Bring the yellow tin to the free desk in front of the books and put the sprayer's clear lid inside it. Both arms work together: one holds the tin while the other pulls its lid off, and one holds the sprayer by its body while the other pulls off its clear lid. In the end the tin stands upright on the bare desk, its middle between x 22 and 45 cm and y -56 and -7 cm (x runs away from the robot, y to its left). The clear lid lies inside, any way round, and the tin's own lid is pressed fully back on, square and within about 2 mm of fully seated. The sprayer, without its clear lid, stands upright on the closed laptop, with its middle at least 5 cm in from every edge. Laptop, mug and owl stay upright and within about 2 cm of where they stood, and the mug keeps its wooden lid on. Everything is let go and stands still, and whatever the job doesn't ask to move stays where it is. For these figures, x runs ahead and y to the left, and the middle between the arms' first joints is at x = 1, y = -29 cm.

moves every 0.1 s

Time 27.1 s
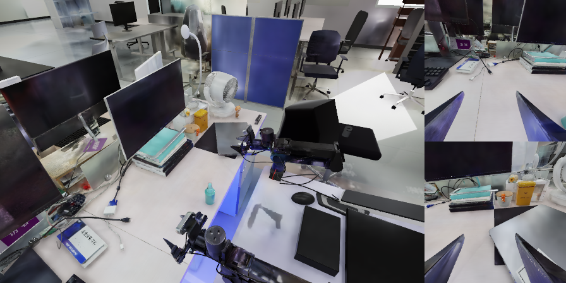C537 R530676481411521541543508590088 L465669353414513550549491587088

R498500503
R497500506
R492496514500500499500
R488494520500500498500
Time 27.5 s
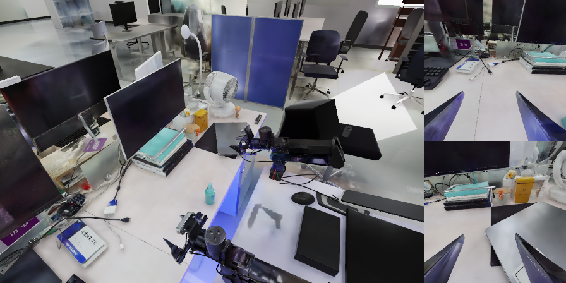C537 R529678485413527542545508589088 L465669353414513550549491587088

R482488529501500499500
R477485535502500500500
R473484543502500500500
R471484547502500499500
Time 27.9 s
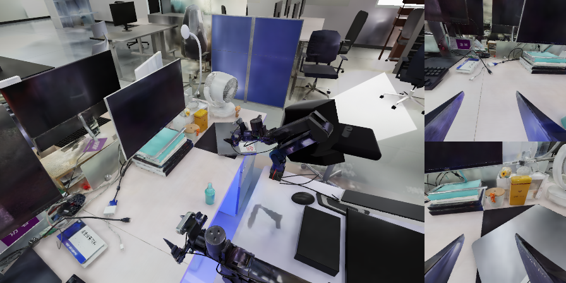C537 R522677498416533543547508588088 L465669353414513550549491587088

R471485551502500497500
R471488552502501496500
R471491552501501494500
R471493552500501494500
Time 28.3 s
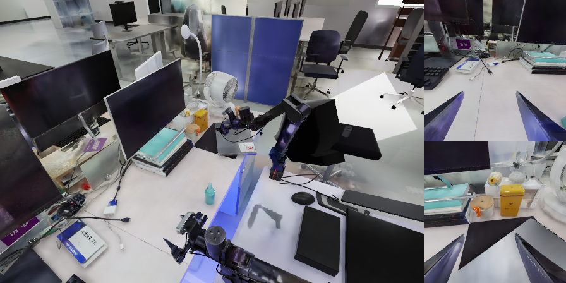C537 R509672521419538545550504586088 L465669353414513550549491587088

R472495552499501493500
R473497551498501493500
R476498546498501493500
R479499541498501493500
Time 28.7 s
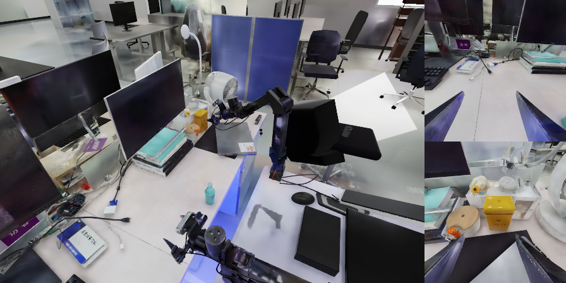C537 R499671541424546546552502585088 L465669353414513550549491587088

R486500527499501495500
R492500517499501497500
R497500508
R499499504
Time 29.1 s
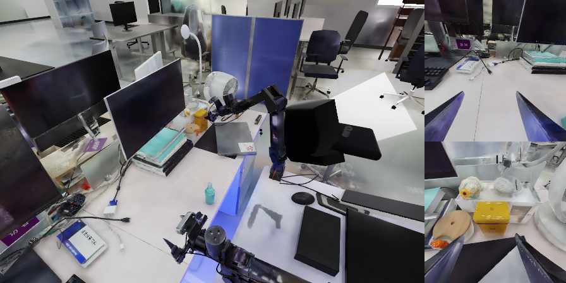C537 R496671547426549546553501585088 L465669353414513550549491587088

hold
R500498501
R500498501
R500498501
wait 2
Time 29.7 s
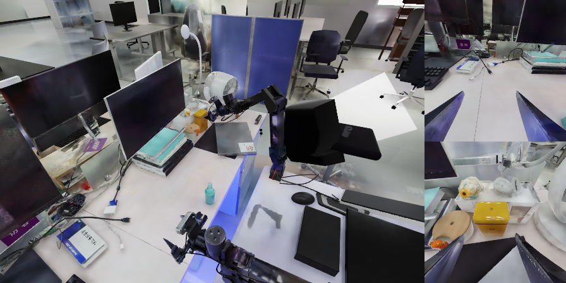C537 R496671548426549546553501585088 L465669353414513550549491587088

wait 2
R497501502
R494502503501501500500
R489506507501503500500
R484507510501504500500
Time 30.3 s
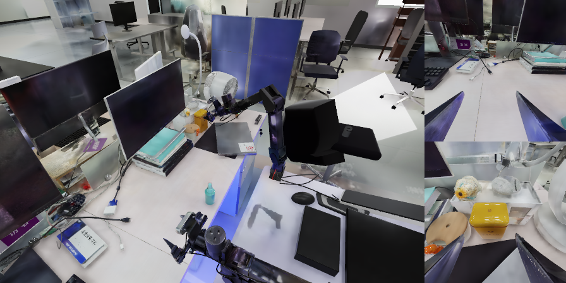C537 R493673550427549548555499584088 L465669353414513550549491587088

R483507511500503501500
R486507510
R492504506
R492503505
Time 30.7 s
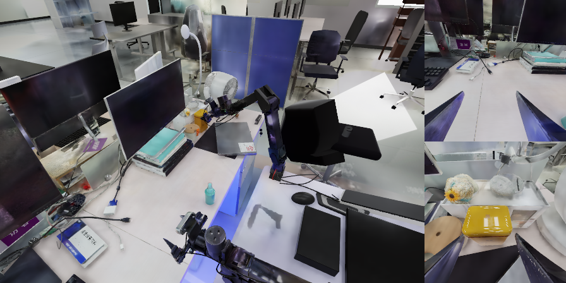C537 R489676553428550549556500583088 L465669353414513550549491587088

R491502506
R491503505
R495502503
R495502503
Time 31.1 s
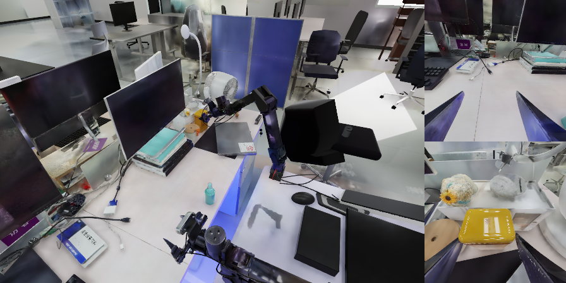C537 R486677554428550549556500583088 L465669353414513550549491587088

R494502504
R493503504
R496501503
R497500502
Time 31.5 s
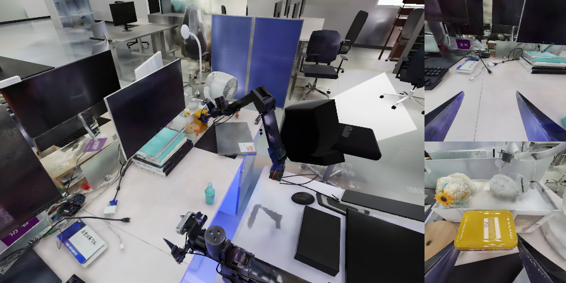C537 R485678556428550549556500583088 L465669353414513550549491587088

R496500502
R497500502500501501460
R498500501500501501460
R499499501501501501460
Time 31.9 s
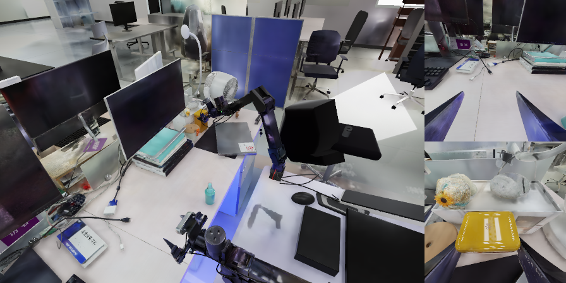C537 R484678556428549549556500583083 L465669353414513550549491587088

R500499502501501501460
R499499502501501501460
hold
hold
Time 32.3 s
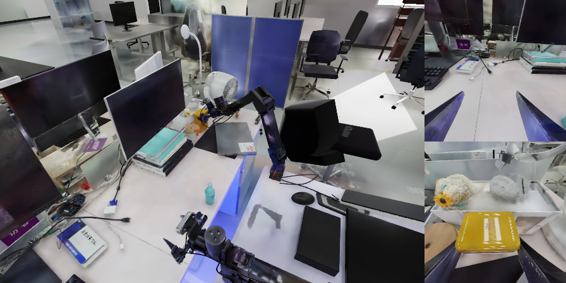C537 R484678556428549549556500583083 L465669353414513550549491587088

hold
hold
hold
R501498499
R502498499
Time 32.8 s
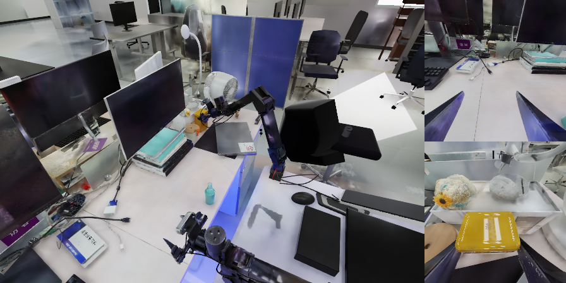C537 R484678556428548550557500582083 L465669353414513550549491587088

R503492497
R505487496
R507478494
R506468493
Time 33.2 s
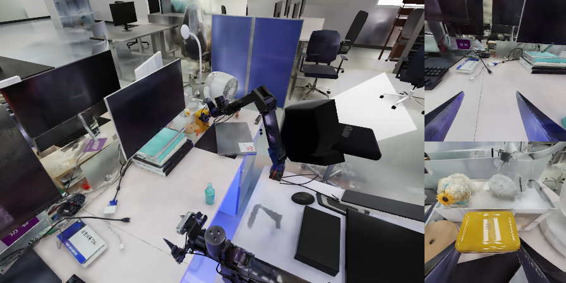C537 R486676554430551549558500582083 L465669353414513550549491587088

R515462485501497502490
R524461477502496502490
R531464463502489502490
R534468453501483502490
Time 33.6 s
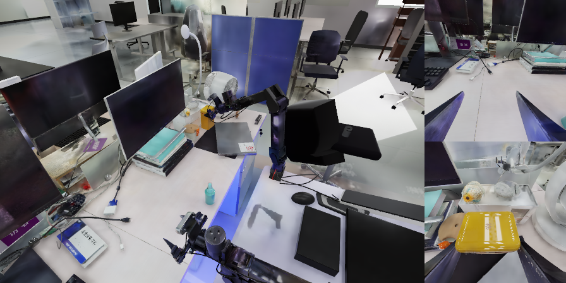C537 R497665544427551545552500585083 L465669353414513550549491587088

R524474442501476502490
R513478435501472502490
R500485428501470502490
R493490425500469503490
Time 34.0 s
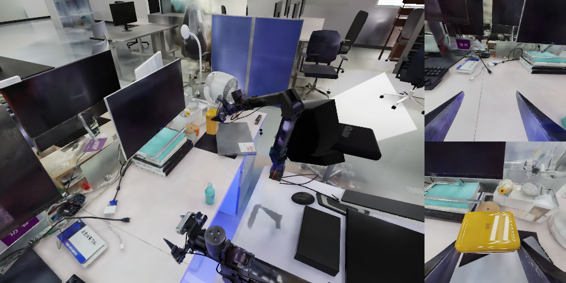C537 R502660521416551520524501597083 L465669353414513550549491587088

R486495425500469503490
R484497426500470502490
R481498427500471502490
R480499427500471503490
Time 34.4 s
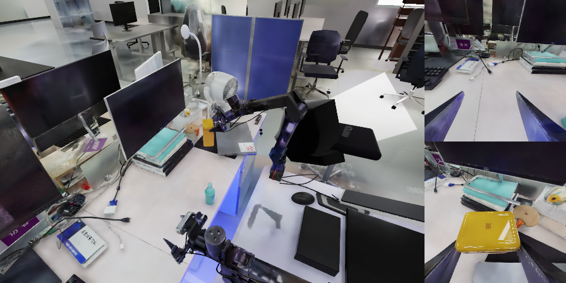C537 R497661498414551494493501600083 L465669353414513550549491587088

R479500429499471503490
R478501429499470503490
R477501430498471503490
R476499430498471503490
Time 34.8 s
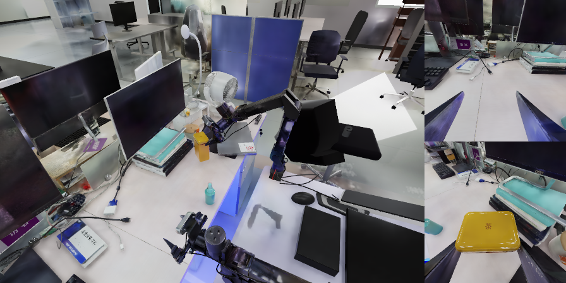C537 R487666469423552462456502590083 L465669353414513550549491587088

R476499431498471504490
R477499431498470504490
R478499431497470503490
R479499431497470502490
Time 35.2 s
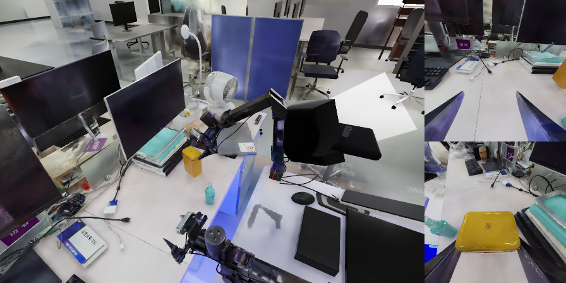C537 R476669444440551438428501570083 L465669353414513550549491587088

R481500430497470502490
R484501430496470501490
R486499430496470501490
R488498431495471500490
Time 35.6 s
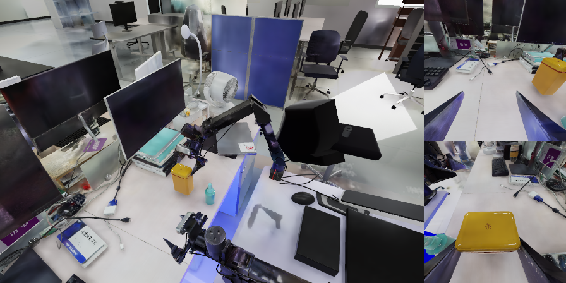C537 R466674419464552422409500542083 L465669353414513550549491587088

R494500441495474500490
R499503451495478499490
R504505470495485498490
R506505484494491499490
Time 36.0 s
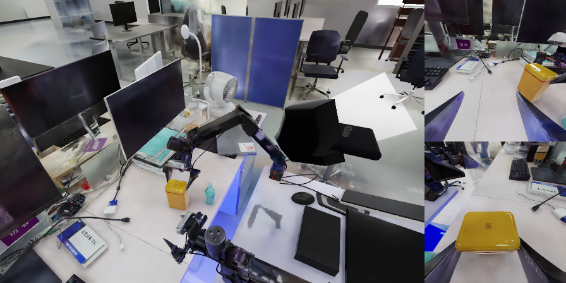C537 R463678404482551416402500521083 L465669353414513550549491587088

R507501493495495499490 L500498503499500497500
R507501496496497498490 L500497506498499495500
R507501497497497498514 L499490514495498488500
R506501497498498498506 L497486520493496483500
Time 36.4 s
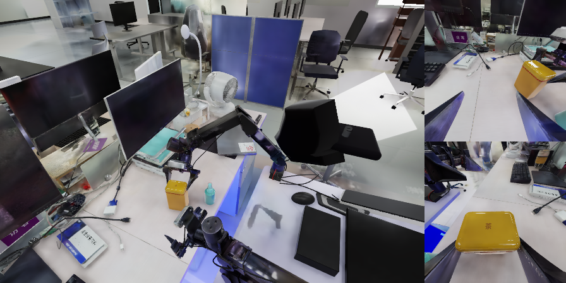C537 R463678403482549414402500520083 L466669356416523549549491587088

R507502497497498498500 L496484526491494478500
R506503497496498497500 L497487529489493474500
R506506497491498498500 L498490530489492472500
R506509497487498499500 L500494530488492471500
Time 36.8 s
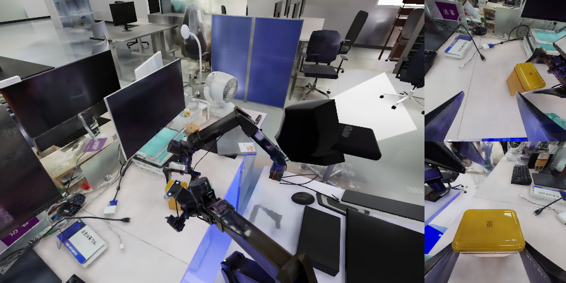C537 R463681403482544412402499519087 L464662371429559537539489591088

R505513497484498499500 L501497530488493470500
R504513496483498500500 L502498530487493470500
R504513496482498500500 L504501531487494469486
R504512497482498501500 L505503531487494469486
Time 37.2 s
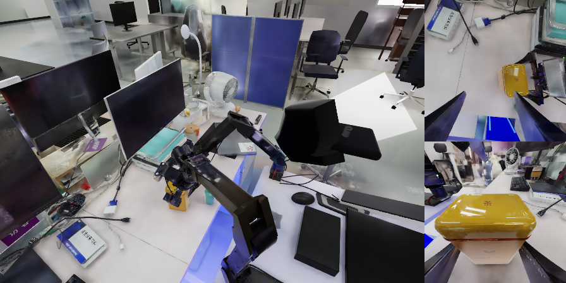C537 R463689402481526405402500520087 L462660385454587521528492596079

R504510498484498500500 L506505530487494470492
R504508498485498500500 L507506529487494470500
R503505498489497500500 L507507524488495473500
R503502499493497499500 L508507519489496475500
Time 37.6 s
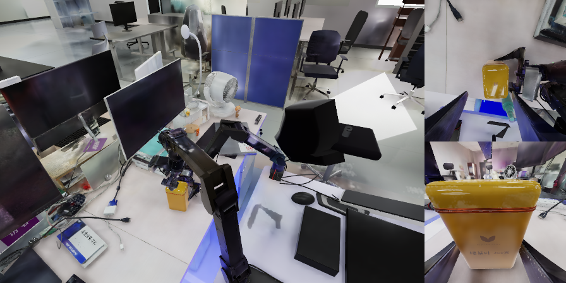C537 R463693401480510402402500520087 L462663399486599506520497598074

R504499499496498498460 L507504510492497482500
R504499500498498498460 L507502504494498488500
R504500500499498498460 L506499499496499494500
R504500500500498498460 L505499497498499497500
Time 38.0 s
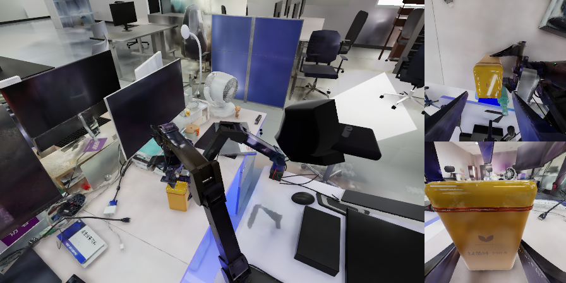C537 R463693401480508402402500520083 L463664402499600500518500598074

R504500500500498498460 L504498496
R504500500500498497490 L503498497
R503500500500498498490 L503498497
R502500499 L503498497
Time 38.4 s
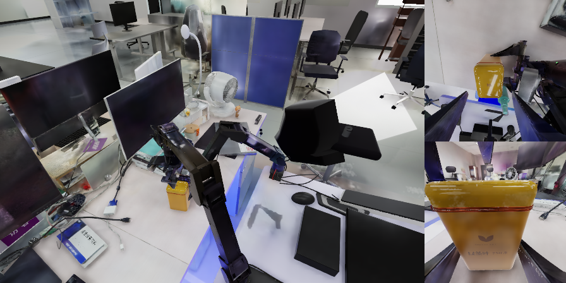C537 R464692401481508402402501519083 L463664402500600499517501598074

R502500499 L502498497
L501498498
L501498499
hold
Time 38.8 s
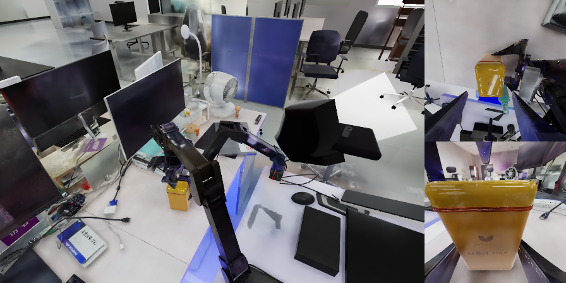C537 R464692401482508402402501518083 L464664401501600499517501598074

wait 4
L499504501
L499508501
L499515501501501500500
L498520502
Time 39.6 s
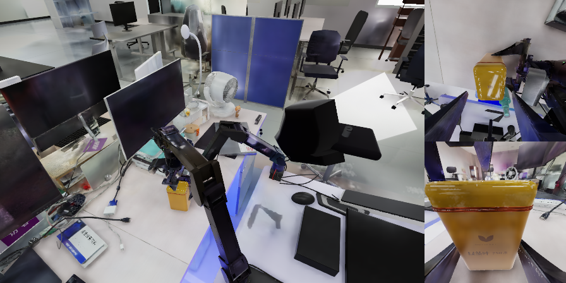C537 R464692401482508402402501518083 L464668401501600498517501599074

L498519503
L498516503
L499510502
L499507502
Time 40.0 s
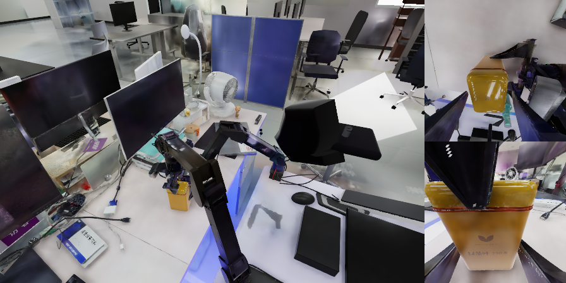C537 R464692401482508402402501518083 L464673401501600499517501599074

L499504501501501501460
L499502501501501500460
L499501501500501500460
L499501501500501500460
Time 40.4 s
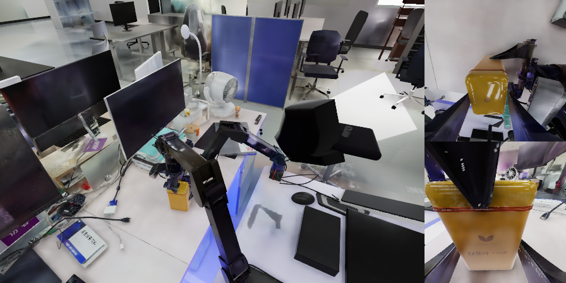C537 R464692401482508402402502518083 L464674401501600499517500599059

L499501501500501500460
L499501501500501500460
L499498501
L500495501
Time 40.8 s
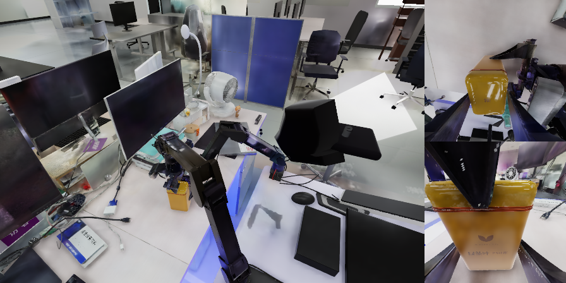C537 R464692401482508402402502518083 L464673401501600499517500599059

L500489501500500502490
L501484500500500504490
R499502501 L502481500499500506490
R499505501 L503478500499499507490
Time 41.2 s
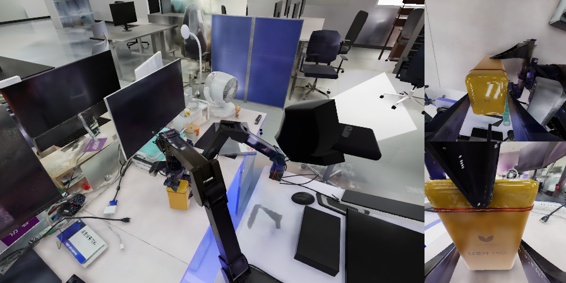C537 R464690401483507402401500517083 L464671402499600498516502599059

R500507501 L504473500500499509490
R500510501501502496490 L506470500500499510490
R500512501501502495490 L505471500501499509490
R499515501501503493490 L503473499502500508490
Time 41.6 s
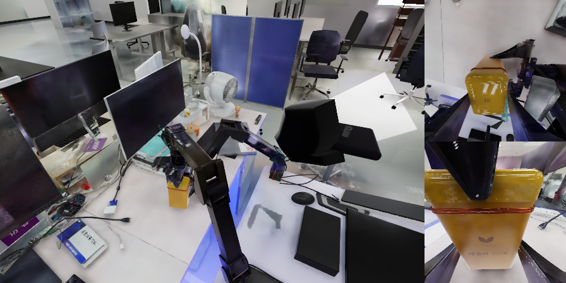C537 R464687401485505401401493515083 L466666402492600495513506599059

R499518501501503491490 L501478499502501506490
R498518502501504491490 L500482499502501505490
R498518502501504491490 L500485499502501504490
R497507502501502497490 L500492499
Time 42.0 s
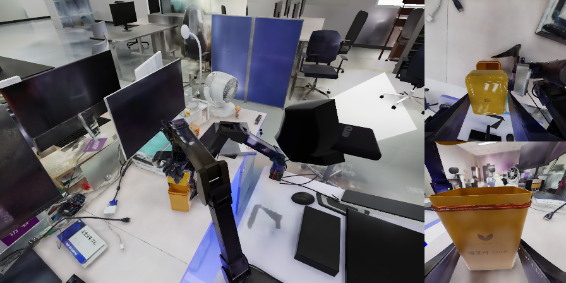C537 R465693400484507402401502516083 L466660402487599498514504599059

R495498502 L499501498
R495498502 L499502498
R495498502
R496498502
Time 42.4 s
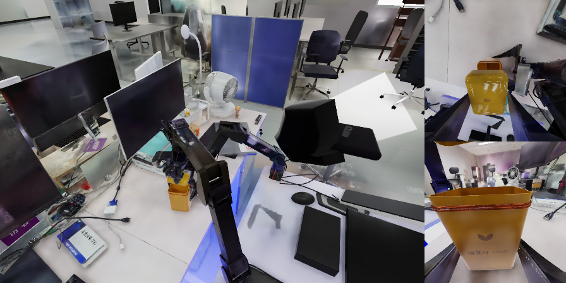C537 R465693400484508402401502516083 L466660402487599497514504599059

R496499502
R497499501
R497499501
R498499501
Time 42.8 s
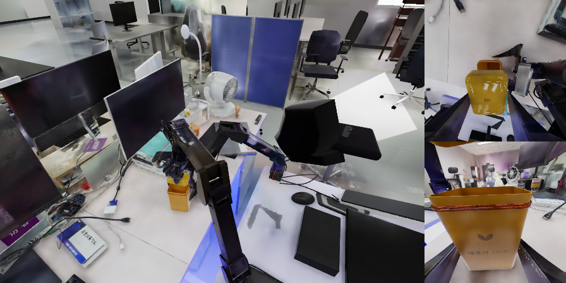C537 R465693400483508402401502517083 L466660402487599497514505599059

hold
hold
hold
hold
R500499500499500500514 L496501495500498500490
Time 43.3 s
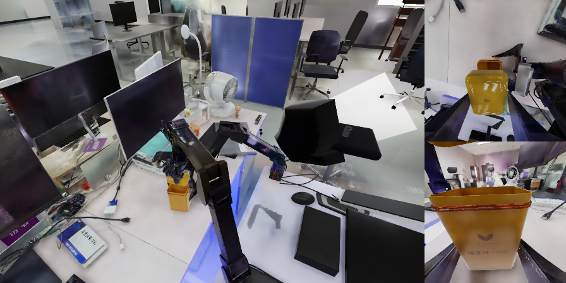C537 R465693400483508402402502517083 L466660402487599497514505599059

R500499500499500500506 L491502490501497500490
R501499502 L479505478502492499490
R504498503 L470506469503488498490
R507498512 L464516464504486497490
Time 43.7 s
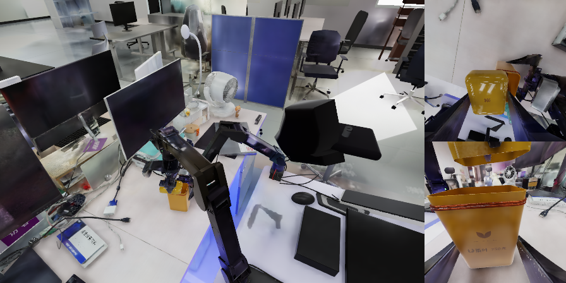C537 R464693402480508402402504520087 L457665391490599494502506600059

R510497520500497502500 L464524465504485496490
R518494527501496502500 L466535476505485496490
R525492529501495503500 L468543485505485497490
R532493526502495502500 L473552498505485497490
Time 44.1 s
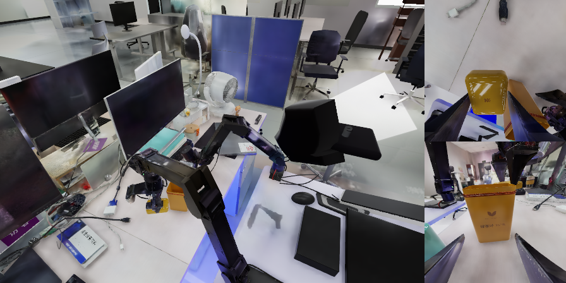C537 R469692414479511403402504521087 L445680380497600495481504598059

R536495522502494502500 L476556506504484497490
R536495517502493502500 L482550511504487498490
R535496515501494502500 L487544511504490498490
R540495510501494501500 L492530508503494500490
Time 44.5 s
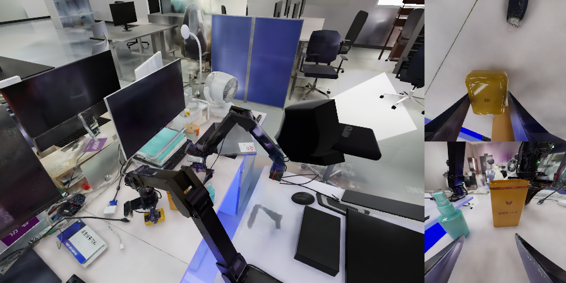C537 R479692421482517403402504519087 L440697382501600497468503595059

R543493507500494501500 L496521506503497500490
R545493500501495501500 L498511503502498500490
R544494495501496502500 L498506503
R531494492500497502500 L499502502
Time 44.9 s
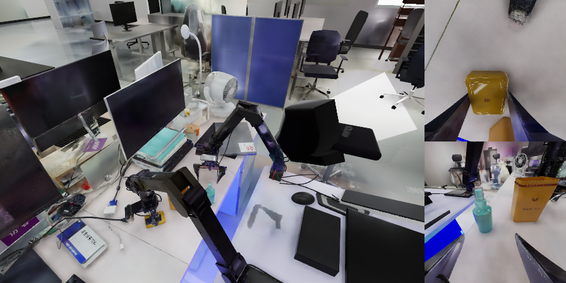C537 R496691423487522403401504514087 L439703383501600497466503594059

R520495491499497502500 L499501502
R509495493498498502500 L499501502
R503495496498499502500 L499501502
R501495497497499501500 L499501502
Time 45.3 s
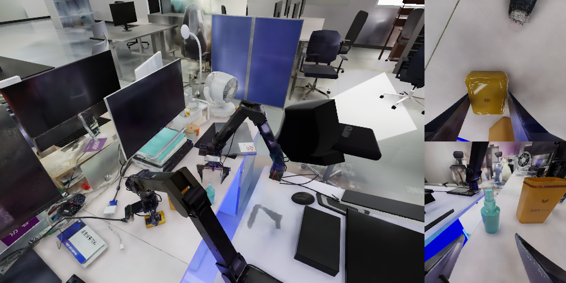C537 R500691422488524404401502513087 L439703383501600498466503594059

R501495497497499500500 L499501502
R501495497497499500500 L499500502
R501495497497499500500
R501495498497499500500
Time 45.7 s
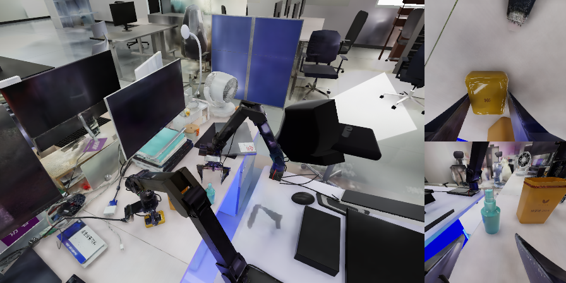C537 R500691421488524404401502513087 L439703383501600499465502594059

R501495499497499501500
R501497499
hold
hold
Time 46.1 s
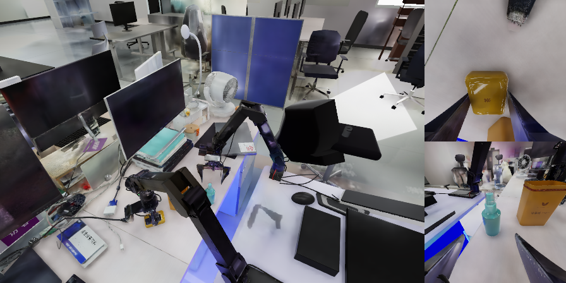C537 R500690421489522403401502512087 L439703383501600499465501594059

hold
hold
R499502496500500500485 L500500499500500500520
R499503493500500500485 L500500499500500500520
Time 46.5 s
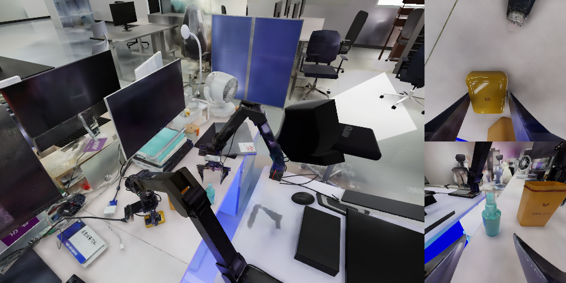C537 R500690420489521403401501512077 L438703383501600499465501594068

R497505485500500500491 L500500500500500500516
R495507479
R494507475 L501493500
R493507475502502500500 L501486500
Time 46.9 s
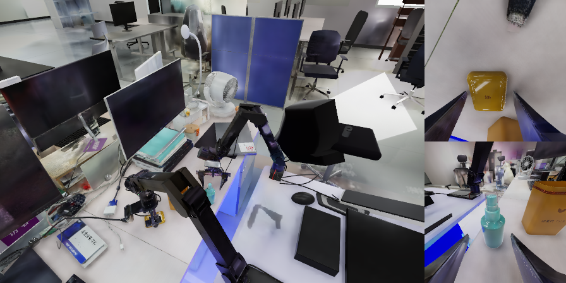C537 R500691413490520402400501510072 L438703383501600499465501594077

R492508478502503499500 L504466502501495500500
R492507481502503500500 L507449503502491500500
R493505488502503500500 L517438508504484500500
R494503493 L527438511504479498500
